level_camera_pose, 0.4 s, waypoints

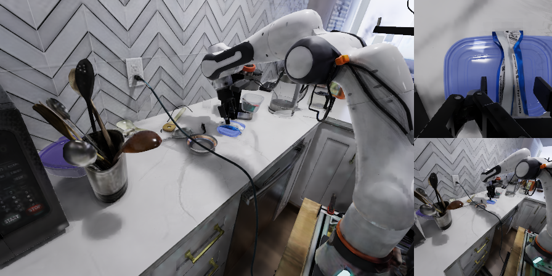R 145 426 888, 31 94 -15, -50 2 -86, 59. Camera 476, 4 52 86, 100 -7 0
R536606472531594485450502414059

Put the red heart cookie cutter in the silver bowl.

R539567466511599497430506429058
